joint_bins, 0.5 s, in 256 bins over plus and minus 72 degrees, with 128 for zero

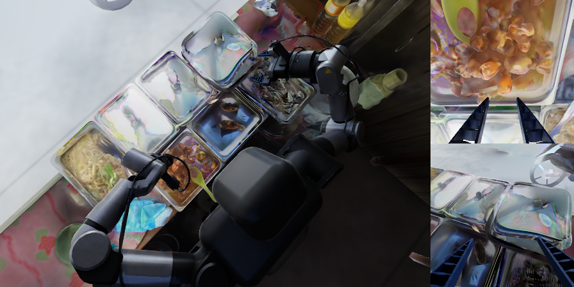R joints 16 -51 -58 -122 88 -79 67, 341 -422 289, 76 29 -58, 37 -93 1, 101. L joints 73 160 76 -112 -83 -58 20, 357 131 123, 4 -3 -100, 4 100 -3, 40. Camera 147 15 1049, 12 -12 -98, -72 -70 0

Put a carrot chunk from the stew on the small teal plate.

128 128 128 128 128 128 128 255 130 130 127 129 126 130 127 105
